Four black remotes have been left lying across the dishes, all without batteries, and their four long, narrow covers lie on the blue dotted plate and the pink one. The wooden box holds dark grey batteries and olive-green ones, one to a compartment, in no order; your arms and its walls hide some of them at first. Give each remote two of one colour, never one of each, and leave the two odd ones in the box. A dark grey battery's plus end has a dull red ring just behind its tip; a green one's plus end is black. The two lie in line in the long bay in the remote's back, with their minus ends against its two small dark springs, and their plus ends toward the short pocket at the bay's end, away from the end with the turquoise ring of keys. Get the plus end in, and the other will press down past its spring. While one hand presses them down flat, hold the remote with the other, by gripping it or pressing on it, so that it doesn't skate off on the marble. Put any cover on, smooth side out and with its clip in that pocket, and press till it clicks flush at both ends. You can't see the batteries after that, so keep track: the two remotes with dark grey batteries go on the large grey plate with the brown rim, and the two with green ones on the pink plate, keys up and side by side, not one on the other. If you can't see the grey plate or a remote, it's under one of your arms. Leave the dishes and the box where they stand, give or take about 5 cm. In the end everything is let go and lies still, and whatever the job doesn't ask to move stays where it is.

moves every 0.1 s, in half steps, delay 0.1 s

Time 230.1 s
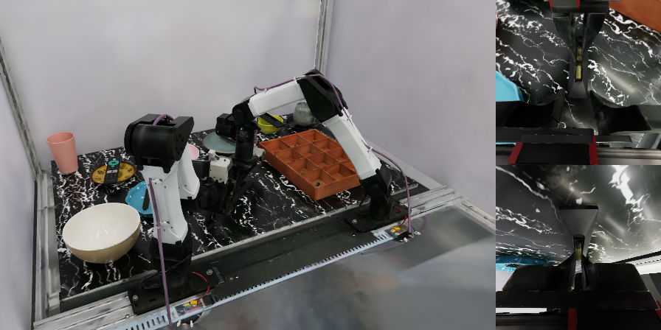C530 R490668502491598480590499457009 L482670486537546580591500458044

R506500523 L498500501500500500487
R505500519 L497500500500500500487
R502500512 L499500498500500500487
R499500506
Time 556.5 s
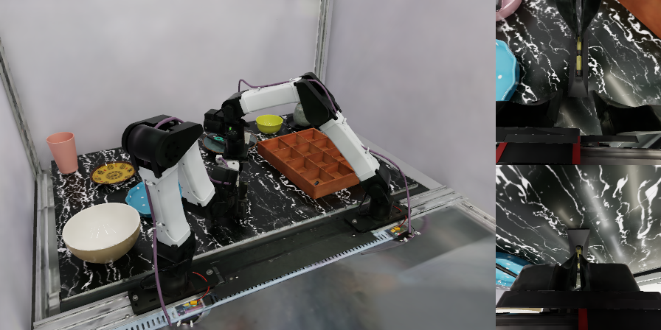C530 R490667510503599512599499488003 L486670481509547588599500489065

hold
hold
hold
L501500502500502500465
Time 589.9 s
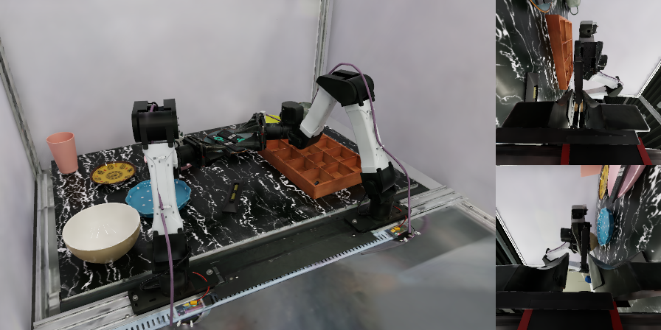C530 R490634526400501493501600501039 L481638515574508567505400506016

L518468506510502490490
L512470506508502494490
L511474504507502497490
L511478504506502498490
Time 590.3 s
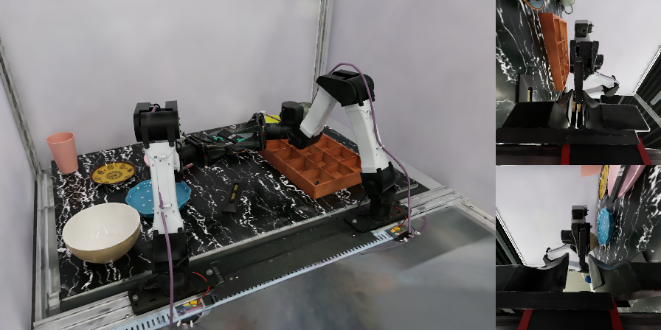C530 R490634526400501493501600501039 L482637515574505567502400505016

L511480504506502498490
L508482504
L507484505
L502488506
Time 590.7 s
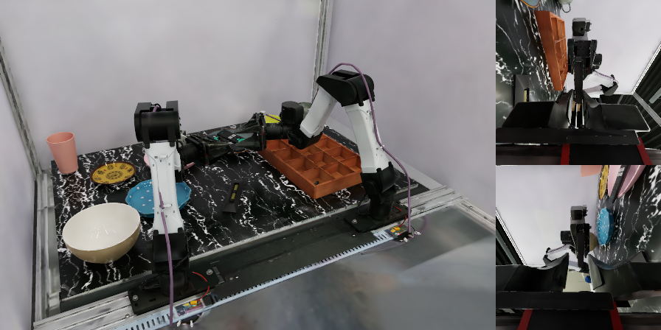C530 R490634526400501493501600501039 L483636515575503566501400504016

L501490504
L499490506
L498492504
L500494503
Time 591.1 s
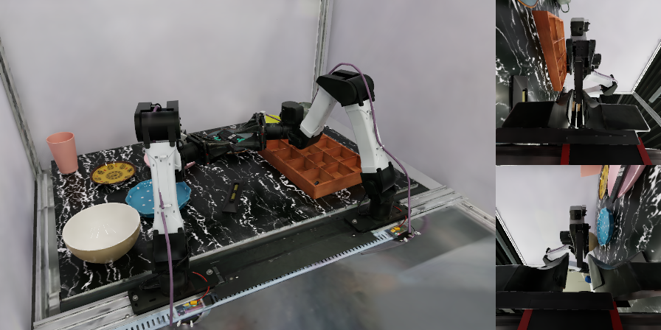C530 R490634526400501493501600501039 L483635516575503566501400503016

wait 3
R493500498
R485500494
R480500491
R474500487
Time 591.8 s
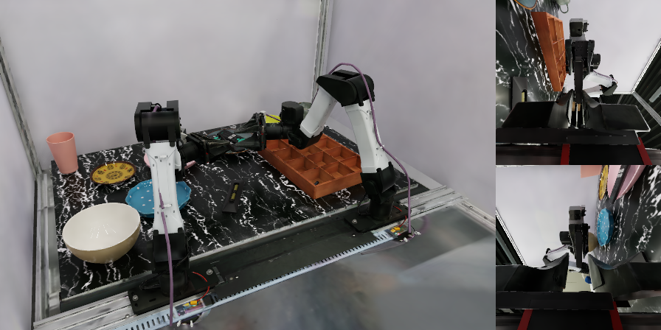C530 R490634526400501494501600501039 L483635516575503566501400503016

R469500484
R467500485
R468498490
R469494494
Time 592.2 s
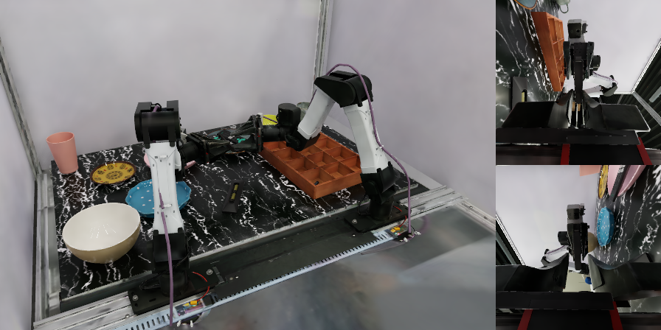C530 R487636523400502493502600500039 L483635516575502566501400503016

R471492496
R472488497
R471490496
R471490496
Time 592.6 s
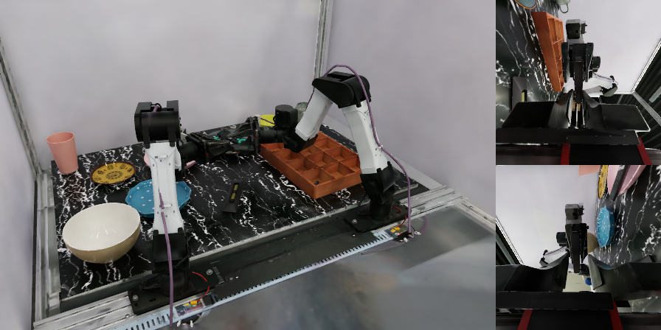C530 R485636522400502494502600500039 L483635516575502566501400503016

R475490497
R480490501
R484488503
R485488504
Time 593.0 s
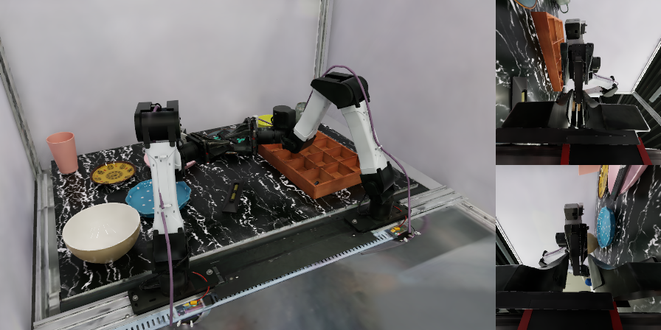C530 R483636522400502494502600500039 L483635516575502566501400503016

R484488503
R486488501
R488490502
R493496498
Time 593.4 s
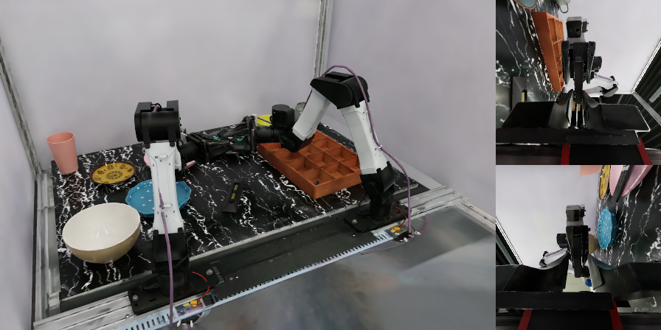C530 R482635522400501493501600501039 L483635516575502566501400503016

hold
hold
hold
hold
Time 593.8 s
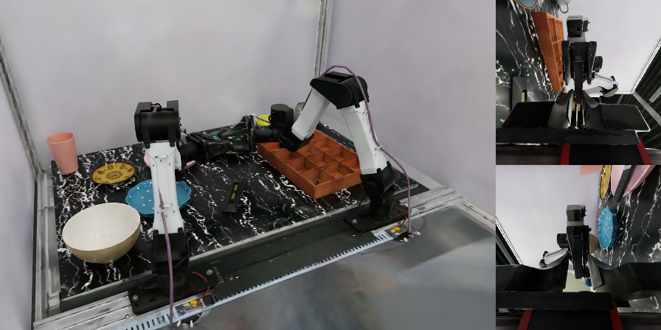C530 R481635522400501493501600501039 L483635516575502566501400503016

hold
hold
R500498500500500500466
R501498502500500500466
R500498500500500500477
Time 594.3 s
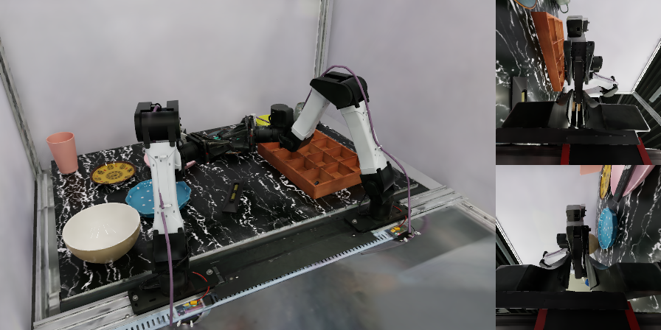C530 R481634522400501493501600501016 L483635516575503566501400503016

R500500500500500500490
R500500500500500500490
R500500500500500500490
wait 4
L500498500500500500522
L500498500500500500522
